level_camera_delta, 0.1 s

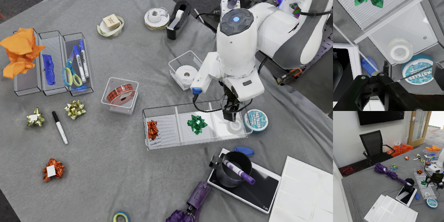R 214 772 392, 19 97 -12, 46 1 89, 67. Camera 863, 0 89 45, 100 0 0

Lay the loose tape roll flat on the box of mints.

R493502491499498502501
